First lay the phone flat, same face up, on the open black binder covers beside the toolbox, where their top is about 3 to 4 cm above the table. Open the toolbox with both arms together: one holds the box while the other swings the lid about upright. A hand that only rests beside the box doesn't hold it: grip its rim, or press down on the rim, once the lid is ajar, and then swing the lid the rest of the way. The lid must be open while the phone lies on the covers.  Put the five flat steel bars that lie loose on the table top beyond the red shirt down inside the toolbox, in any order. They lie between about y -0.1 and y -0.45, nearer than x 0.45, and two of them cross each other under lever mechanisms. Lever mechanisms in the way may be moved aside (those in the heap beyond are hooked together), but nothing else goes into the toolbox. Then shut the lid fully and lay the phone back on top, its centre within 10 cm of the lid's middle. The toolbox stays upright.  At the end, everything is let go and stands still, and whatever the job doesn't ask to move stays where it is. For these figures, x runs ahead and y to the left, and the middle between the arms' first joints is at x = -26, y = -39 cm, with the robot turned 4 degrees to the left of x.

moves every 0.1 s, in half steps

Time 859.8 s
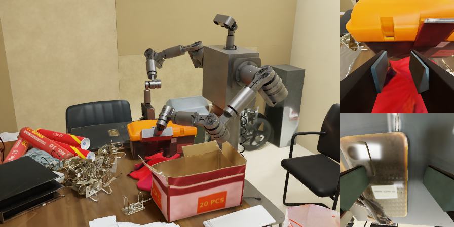C520 R466721783502600495467505594081e468611837 L479696685482562577597500523033e546638600

R502502490
R503514497e496510488
R502500494
R505512498e498508489
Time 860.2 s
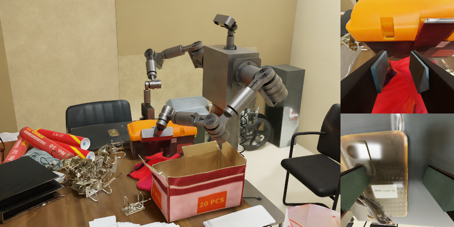C520 R466721783502600495467505594081e468611837 L479696685482562577597500523033e546638600

hold
R503512497e497506486
R504512495e497506486
R503512497e498508489
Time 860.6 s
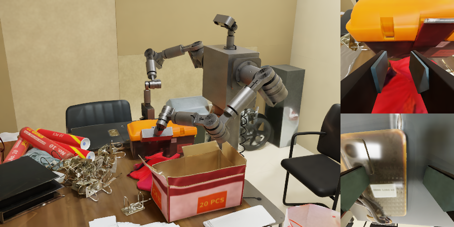C520 R466721783502600495467505594081e468611837 L479696685482562577597500523033e546638600

hold
R503512493e497510486
R503512493e497510486
R499502497
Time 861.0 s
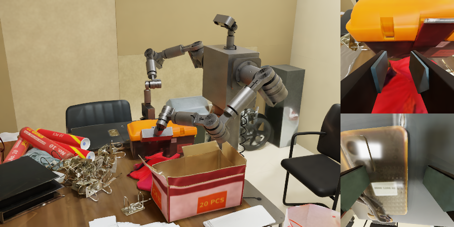C520 R466722783502600495467505594081e468611837 L479696685482562577597500523033e546638600

R502510494e497508486
R501504496
R500510494e497506486
R501506498e497502490
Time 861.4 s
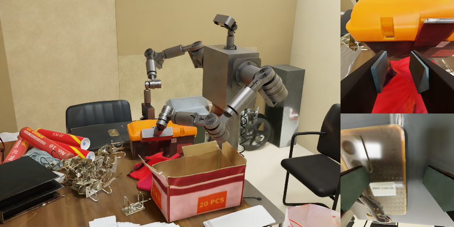C520 R466722783502600496467505594081e468611837 L479696685482562577597500523033e546638600

R499506497
R498508499e498506493
Re498502493
R494512498e497508486
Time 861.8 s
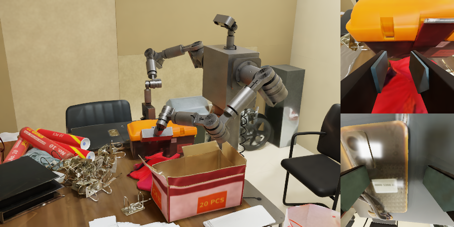C520 R467721783503600495467506594081e468611837 L479696685482562577597500523033e546638600

R493512497e497510486
R500504500
R494512493e497510486
R501504498
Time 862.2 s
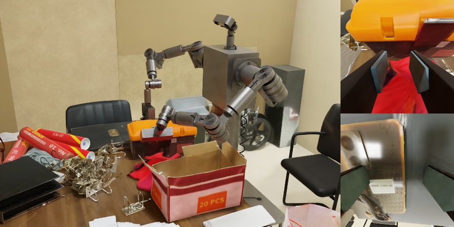C520 R467721783503600495467505594081e468611837 L479696685482562577597500523033e546638600

R498510493e497508486
R500502496
R496512492e496508483
R500500496
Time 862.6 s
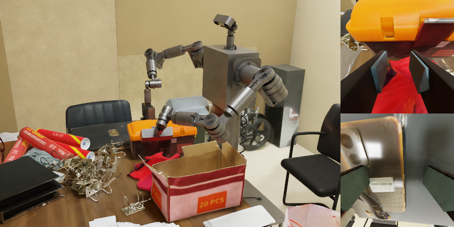C520 R467721783503600495467506594081e468611838 L479696685482562577597500523033e546638600

R497512490e496506482
R501504496
R499510491e496504482
R501504496e496498488
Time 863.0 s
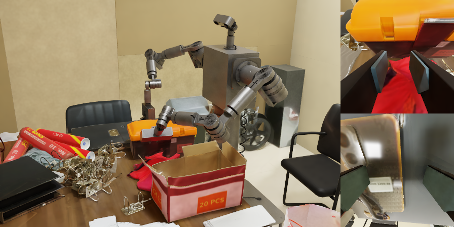C520 R467721783503600495467506594081e468612838 L479696685482562577597500523033e546638600

R496510492e494502481
R498500495
R496510492e496506483
R499502497
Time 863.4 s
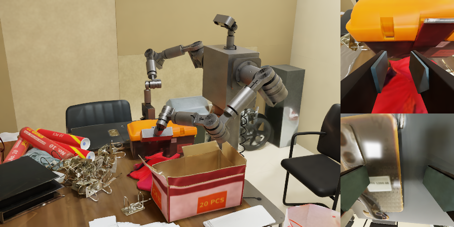C520 R467721783503600495467505594081e468612838 L479696685482562577597500523033e546638600

R496510492e496504483
R501504496
R496510492e496502482
R501502496e496496488
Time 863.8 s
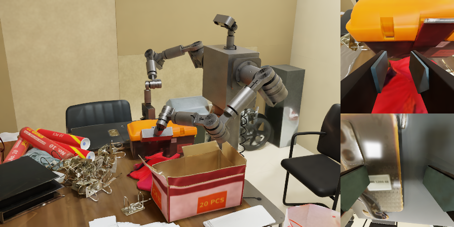C520 R467722783503600495466505594081e468612838 L479696685482562577597500523033e546638600

R496510494e494498481
R496502499
R494510493e496504483
R499504497
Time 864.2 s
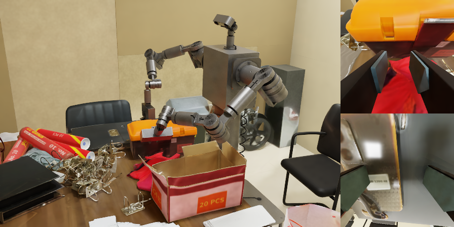C520 R467722783503600495466506594081e468612838 L479696685482562577597500523033e546638600

R498510495e496502483
R499504497e497498486
hold
R491510497e496506483
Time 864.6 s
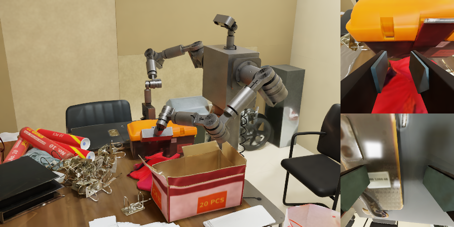C520 R467721783503600495467506594081e468611838 L479696685482562577597500523033e546638600

R493510497e496506483
R499504497e499504491
R496504499
R496510494e497508484
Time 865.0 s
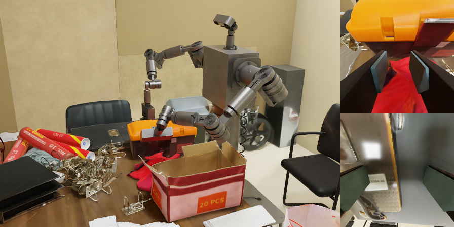C520 R466722783503600495467505594081e468611837 L479696685482562577597500523033e546638600

R501502496
R492510493e496508483
R501504496
R496510492e496506483
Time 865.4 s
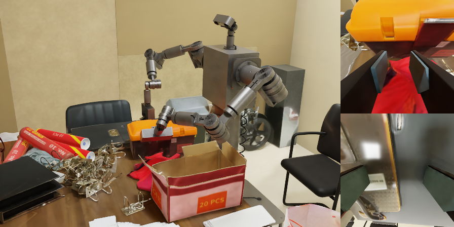C520 R467722783503600495467505594081e468612837 L479696685482562577597500523033e546638600

R500504496
R496510492e496504483
R503504497
R495510492e496502482
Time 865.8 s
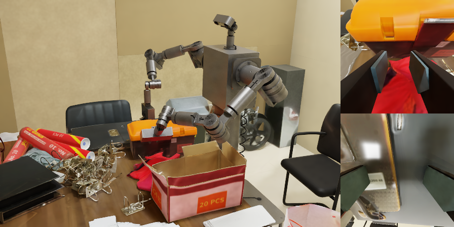C520 R466722783503600496467505594081e468612838 L479696685482562577597500523033e546638600

R500500494e496496488
R496510492e494500481
R486496493e496494488
R500502496
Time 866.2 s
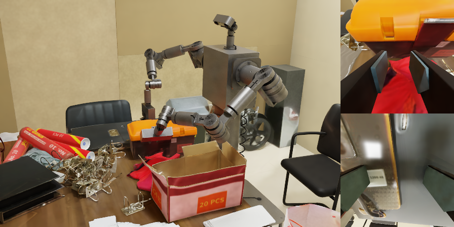C520 R467722783503600495466506594081e468611837 L479696685482562577597500523033e546638600

R494508498e498506489
hold
hold
hold
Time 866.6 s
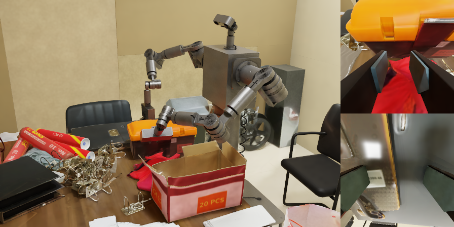C520 R466722783503600495466505594081e468611837 L479696685482562577597500523033e546638600

hold
R500490500
R500478500
R496482492497498501500
R494494487496494500500
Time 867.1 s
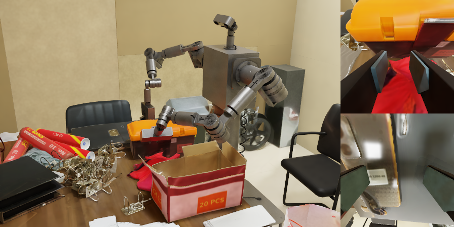C520 R466720782502600495465506593081e467610836 L479696685482562577597500523033e546638600

R494500487494494498500e497484486
R495500485494496498500e496482483
R492498488496496499500
R495498490496496499500
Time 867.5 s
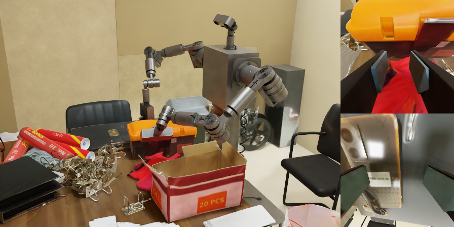C520 R465720780504600491462510592081e467608835 L479696685482562577597500523033e546638600

R496500492
R496500492498498499500
R496500492496496499500
R496500492
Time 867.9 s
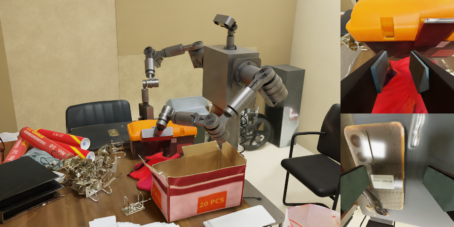C520 R464719778505599489460512591081e467608835 L479696685482562577597500523033e546638600

R498500493498498499500e497490490
R498498495e497488490
R495498496498498499500
R498500495
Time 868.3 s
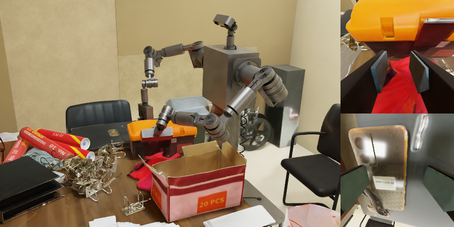C520 R464719777506599488459513590081e466607833 L479696685482562577597500523033e546638600

R499500497498498499500
R498500495
R498500495498498499500
R498500495
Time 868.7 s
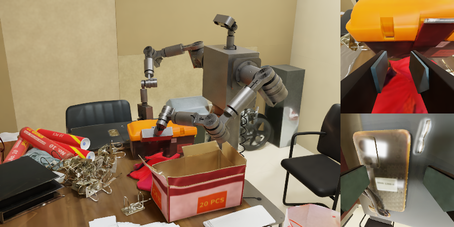C520 R463719776506599487457515589081e466607833 L479696685482562577597500523033e546638600

R498500495498500499500
R498500495498498499500
R500500496e497490490
R500498496498498499500e497490490
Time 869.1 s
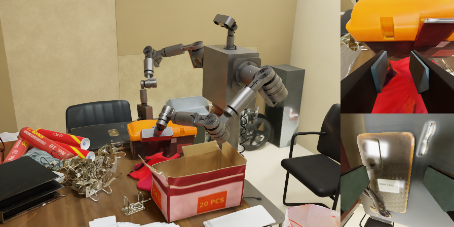C520 R463719774507599485457516589081e466606832 L479696685482562577597500523033e546638600

R497498497
hold
hold
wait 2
R498504495e499508497
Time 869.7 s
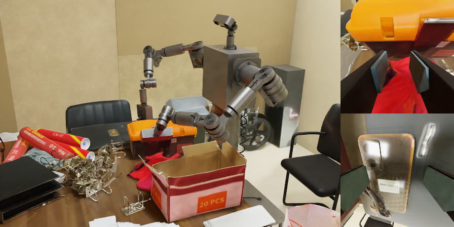C520 R463719774507599485456517588081e466606832 L479696685482562577597500523033e546638600

R493514485499500497500e497520490
R493516485e498520489
R496508492e500510496
hold
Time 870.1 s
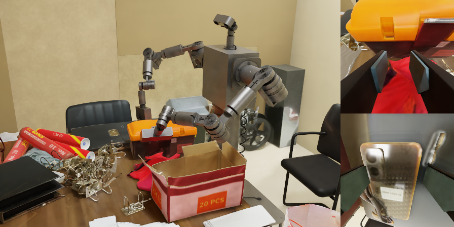C520 R461721771508598484456518588081e466609830 L479696685482562577597500523033e546638600

hold
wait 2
R503502497504500501500e498502493
R511504489509500505500e497508480
R509504486507500505500e498510478
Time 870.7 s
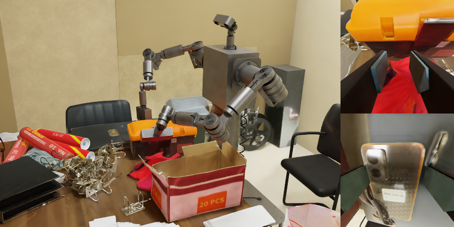C520 R462722770506599487457514589081e465610828 L479696685482562577597500523033e546638600

R505502491e498504489
hold
hold
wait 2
R500502500506500502500e500504489
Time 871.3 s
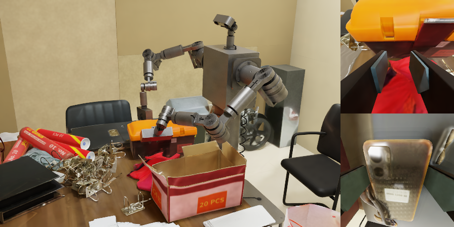C520 R463722770506599489457512589081e465610827 L479696685482562577597500523033e546638600

R501506498513500505500e497510473
R502506494512498507500e498512471
R501508498509500505500e499510480
R502510505507500503500e499508487
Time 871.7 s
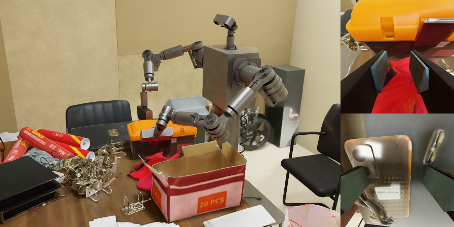C520 R462722771503600496457505590081e465611824 L479696685482562577597500523033e546638600

R498504493
R504518484503496503500e499514474
R510510491e500508487
R508522478502494501500e498516471
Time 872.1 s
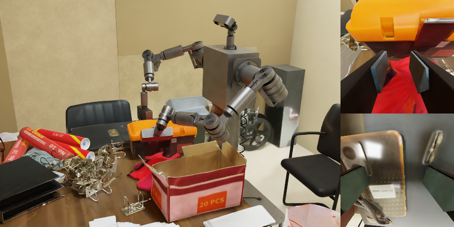C520 R462721771502600496458505590081e465611824 L479696685482562577597500523033e546638600

R509510488e500508489
R510520480500494500500e498514476
R503504491
R507518481499494502500e499512478
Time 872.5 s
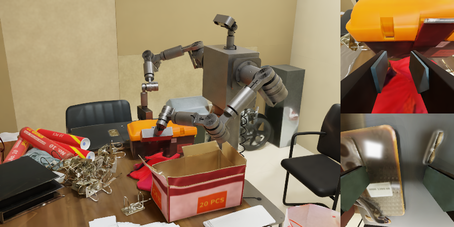C520 R462722771502600496457504590081e465612824 L479696685482562577597500523033e546638600

R503502491e499500491
R504508495
R506518485e498510482
R503502493
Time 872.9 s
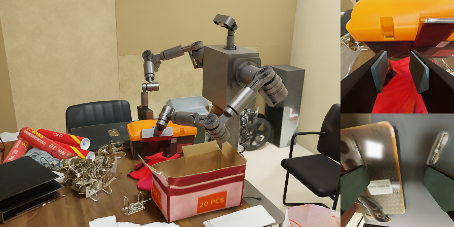C520 R463722769502600496456505590081e465612824 L479696685482562577597500523033e546638600

R505514493e499504487
R505508498e499500491
R498504495
R501516492e500508483
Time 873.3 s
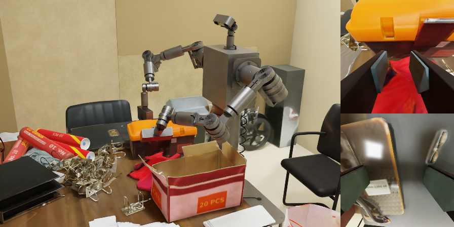C520 R463722770502600496457504590081e465612824 L479696685482562577597500523033e546638600

R505508498e499502491
R500506496
R501514496e499508491
R501504498e500500496
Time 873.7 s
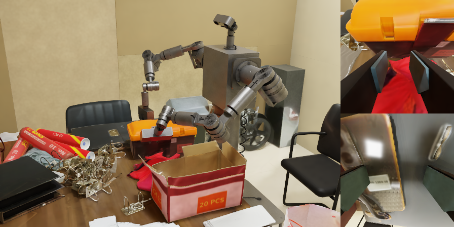C520 R463722770503600496456505590081e465611824 L479696685482562577597500523033e546638600

R496516492e499508485
R500502496
R497516490e499510485
R503502493e498500493
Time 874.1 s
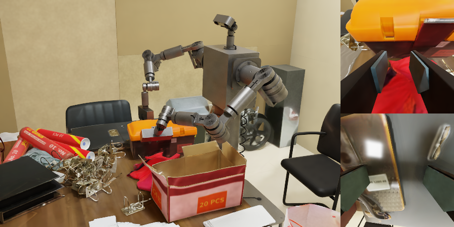C520 R463722770503600496457505590081e465611824 L479696685482562577597500523033e546638600

R500516489e498508482
R498504495
R503514486e499508485
R504514482e499508480
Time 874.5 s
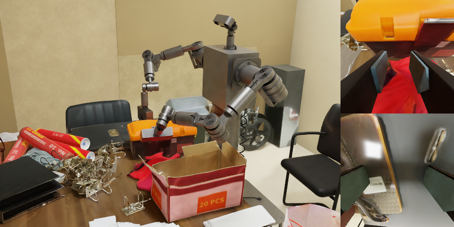C520 R463721771503600496457505590081e465611824 L479696685482562577597500523033e546638600

R505508491e499504491
R499518485500494500500e499510480
R498504495
R501516485e499510480
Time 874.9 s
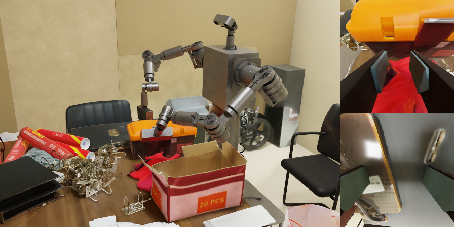C520 R463722770502600496456505590081e465612824 L479696685482562577597500523033e546638600

R502504490
R505512493e499504487
R502502494
R501514492e499502485
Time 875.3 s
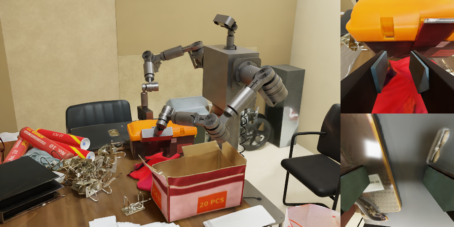C520 R463722770503600496456505590081e465612824 L479696685482562577597500523033e546638600

R501502496
R499514491e498500482
R500502496e499492491
R497514490e497500480
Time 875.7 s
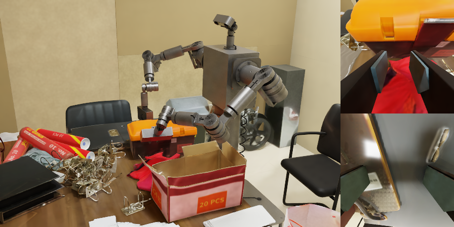C520 R463721770503600496456505590081e465612823 L479696685482562577597500523033e546638600

R498502493
R497514490e499504485
R503502493
R499514491e498502482
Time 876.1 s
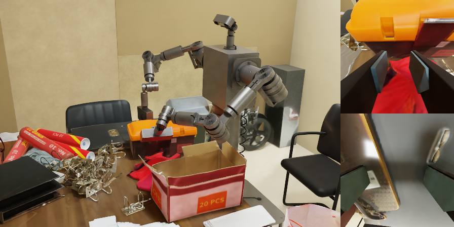C520 R463722769503600496456505590081e465612824 L479696685482562577597500523033e546638600

R498504495e499494491
R498512493e497498484
R497500497
R498514493e498502482
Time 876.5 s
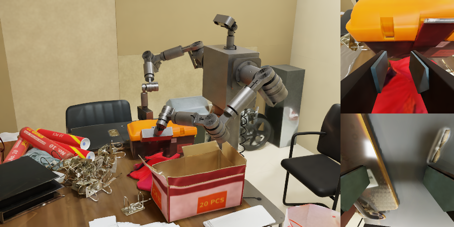C520 R463722770503600496456505590081e465612824 L479696685482562577597500523033e546638600

R498504495
R499512491e498498482
R501506496e499494487
R498502493e498498493
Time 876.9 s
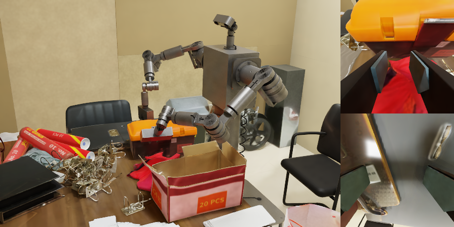C520 R464721770504600496457505590081e465612825 L479696685482562577597500523033e546638600

R493516491e499502480
R498502495e500500494
R492516486e499504480
R500502496e500500494
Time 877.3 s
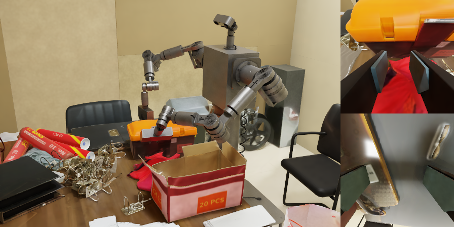C520 R463722770503600496456505590081e465611824 L479696685482562577597500523033e546638600

R495514485e498506482
R498504493
R496514482e499506480
R501504492
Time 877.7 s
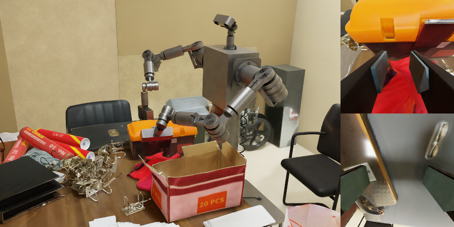C520 R463722771503600496457505590081e465611825 L479696685482562577597500523033e546638600

R497514480e498506478
R503508491e498500489
R500506496
R500514483e498508482
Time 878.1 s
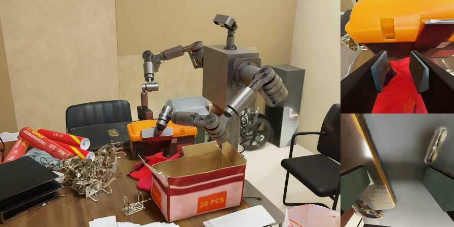C520 R463722770503600497456504590081e465612824 L479696685482562577597500523033e546638600

R500504494e498498493
R501514481e499506480
R501502492
R501514481e499508480
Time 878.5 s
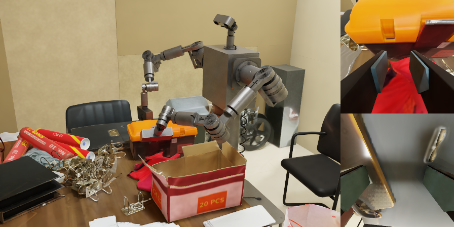C520 R463722771503600497457504590081e465612824 L479696685482562577597500523033e546638600

R500500494
R501514479497494503500e499506480
R500504494e499496491
R500506496
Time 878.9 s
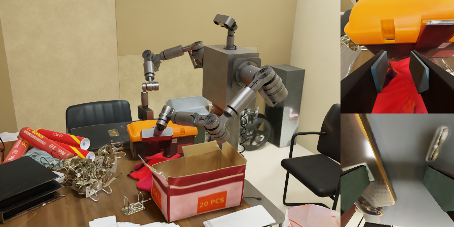C520 R463722770503600496456505590081e465611824 L479696685482562577597500523033e546638600

R499514485e498508482
R500502496
R503512486e498504482
R501502496
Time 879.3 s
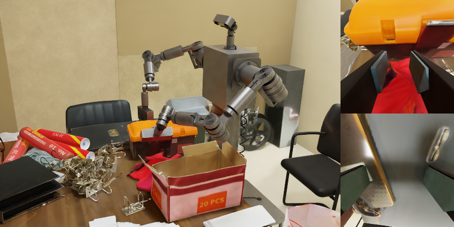C520 R463722770502600496455505589081e465612824 L479696685482562577597500523033e546638600

R500512487e499502480
R500502496e498494489
R497512486e498500478
R499510485e499502480
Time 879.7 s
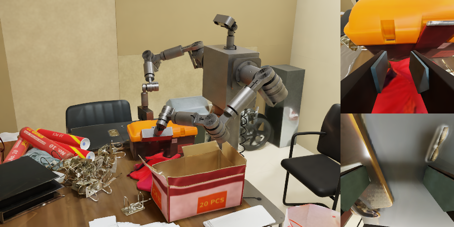C520 R463722770503600496456505590081e465612824 L479696685482562577597500523033e546638600

R500502496
R496514482e498506478
R496502494e498496489
R500510487e498500482
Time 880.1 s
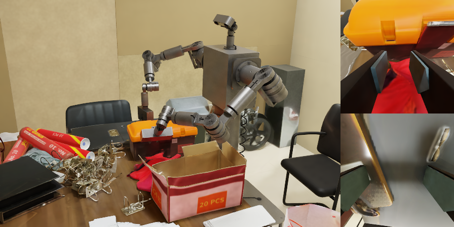C520 R463722770503600496456505590081e465611824 L479696685482562577597500523033e546638600

R501498485e499498487
R497476497e499482497
R495480490e497478486
R498476493
